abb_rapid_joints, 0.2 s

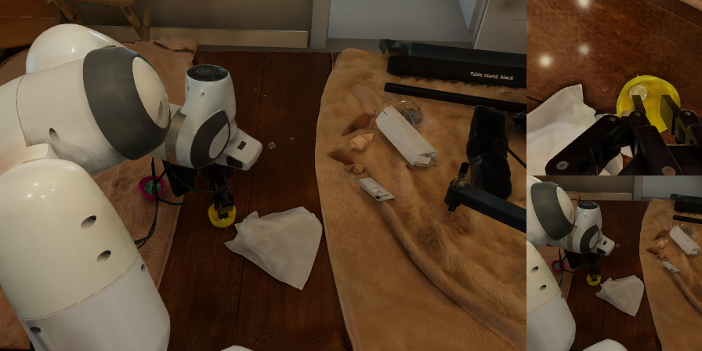R joints 20 34 -38 -119 33 142 48, 555 -180 40, 0 0 -100, 100 4 0, 24. Camera -206 -37 892, 68 -21 -70, -31 -95 -2
MoveAbsJ [19.8,34.2,-37.8,-118.6,33.5,141.8,48.1], vmax, fine, tool0;
g_MoveTo 24.2;

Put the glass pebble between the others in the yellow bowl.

MoveAbsJ [18.8,34.4,-40.8,-112.8,30.9,135.7,48.7], vmax, fine, tool0;
g_MoveTo 50.3;
